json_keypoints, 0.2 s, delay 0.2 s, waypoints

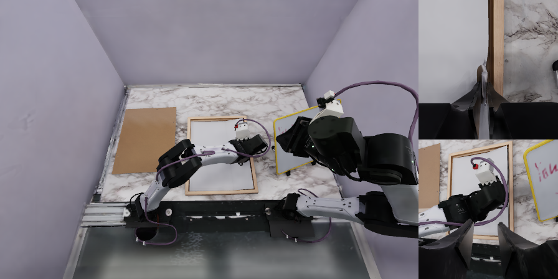R 157 -188 385, 81 21 -54, 2 -94 -33, 33. L 294 -146 42, 70 -21 -68, 3 -95 32, 9. Camera -112 42 853, 49 -1 -87, -1 -100 0
{"right": {"points": [59.0, -213.0, 450.1, 156.1, -163.1, 393.7, 157.2, -213.6, 376.1]}, "left": {"points": [209.5, -120.4, 123.9, 293.9, -159.3, 46.7, 293.1, -132.3, 37.5]}}

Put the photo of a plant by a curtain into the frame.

{"right": {"points": [59.7, -213.3, 451.2, 156.2, -163.1, 393.8, 157.3, -213.8, 376.4]}, "left": {"points": [209.7, -119.4, 126.6, 294.1, -163.9, 51.1, 292.9, -125.8, 38.0]}}
